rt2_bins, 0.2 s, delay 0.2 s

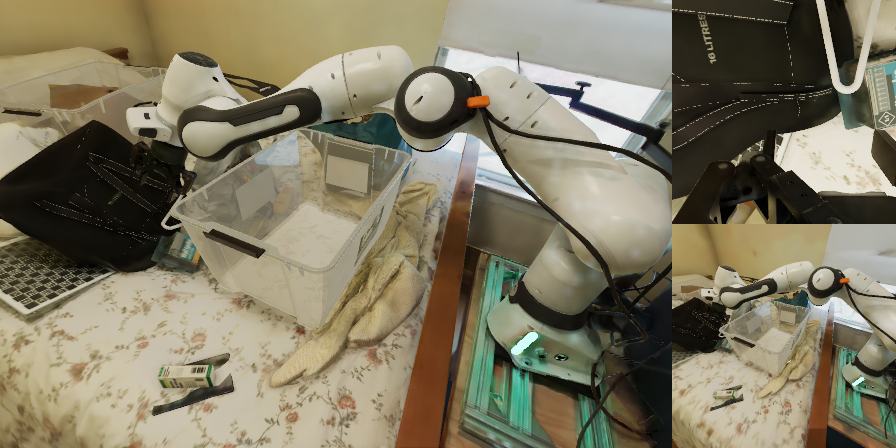R 884 148 221, 42 20 -88, -86 -22 -46, 72. Camera 225 560 679, 31 -72 -62, -89 -45 7

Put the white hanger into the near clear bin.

0 128 126 119 128 128 128 46
